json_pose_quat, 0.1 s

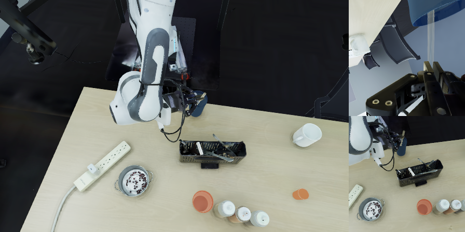R 360 215 192, -47 84 -29, -87 -37 33, 8. Camera 817 164 893, -46 -5 -89, -11 99 0
{"arm": {"position": [0.360, 0.215, 0.192], "rotation": [0.209, -0.612, 0.520, 0.558], "gripper": 0.008}}

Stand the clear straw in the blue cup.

{"arm": {"position": [0.366, 0.213, 0.180], "rotation": [0.207, -0.615, 0.521, 0.555], "gripper": 0.000}}
